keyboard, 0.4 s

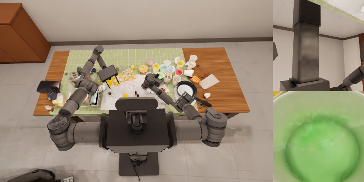R 198 1163 780, 50 55 67, 80 0 -60, 71. L -209 1053 628, 46 55 -70, 83 0 55, 79. Camera 1255, -1 88 47, 100 2 0

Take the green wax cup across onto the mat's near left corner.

R> r5 s1 x1 L> d1 f1 s1
